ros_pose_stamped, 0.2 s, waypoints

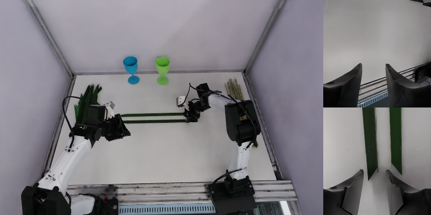R 397 -184 34, 14 64 -75, 98 -18 3, 35. L 274 144 174, 42 -48 -77, -7 -86 50, 36. Camera -132 26 985, 54 -7 -84, -14 -99 -1
right_pose: {position: {x: 0.3971, y: -0.1836, z: 0.0344}, orientation: {x: -0.716, y: -0.603, z: -0.277, w: 0.214}}
right_gripper: {position: 0.0353}
left_pose: {position: {x: 0.2743, y: 0.1445, z: 0.1738}, orientation: {x: 0.940, y: 0.022, z: 0.218, w: 0.260}}
left_gripper: {position: 0.0357}

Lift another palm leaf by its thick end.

right_pose: {position: {x: 0.3951, y: -0.1692, z: 0.0344}, orientation: {x: -0.699, y: -0.618, z: -0.273, w: 0.233}}
right_gripper: {position: 0.0365}
left_pose: {position: {x: 0.2737, y: 0.1405, z: 0.1758}, orientation: {x: 0.937, y: 0.031, z: 0.229, w: 0.262}}
